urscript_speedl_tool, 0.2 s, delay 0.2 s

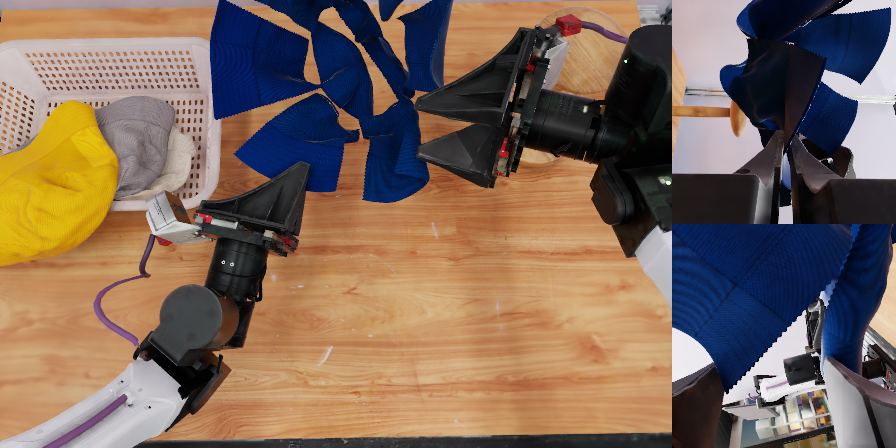R 91 493 245, -92 18 34, 11 97 -20, 72. L -45 567 224, 24 -11 96, -18 -98 -6, 5. Camera 823, 0 96 28, 100 0 0

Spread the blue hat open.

speedl(in_tool([0.000, 0.000, 0.000, 0.00, 0.00, 0.00]), a=5) # right
rq_move(42) # right
speedl(in_tool([0.002, -0.002, 0.002, 0.02, 0.01, -0.01]), a=5) # left
rq_move(255) # left
